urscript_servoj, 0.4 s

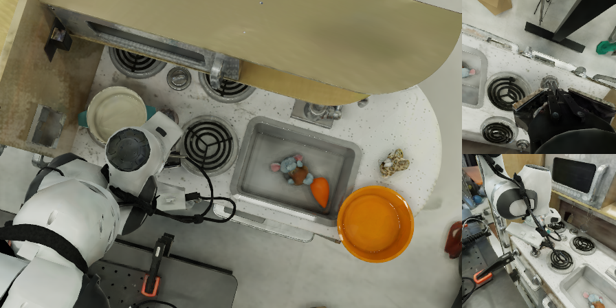R joints -6 52 1 -122 -3 174 -25, 507 -35 29, -2 1 -100, -38 92 2, 8. Camera 482 -217 1335, 7 2 -100, 31 -95 0
servoj([-0.0980, 0.9008, 0.0108, -2.1300, -0.0506, 3.0324, -0.4318])
rq_move(232)

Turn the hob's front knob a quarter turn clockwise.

servoj([-0.0786, 0.9018, -0.0032, -2.1424, -0.0376, 3.0682, -0.4270])
rq_move(248)
